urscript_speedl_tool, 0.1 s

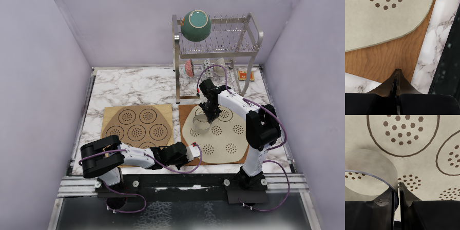R 195 897 484, -4 99 16, 89 -4 46, 5. L 74 942 279, 73 65 24, 31 0 -95, 0. Camera 972, 0 87 50, 100 0 0

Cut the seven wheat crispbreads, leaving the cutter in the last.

speedl(in_tool([-0.014, -0.077, 0.078, 0.00, 0.00, 0.00]), a=5) # right
rq_move(255) # right
speedl(in_tool([0.000, -0.004, 0.001, 0.00, 0.00, 0.00]), a=5) # left
rq_move(255) # left
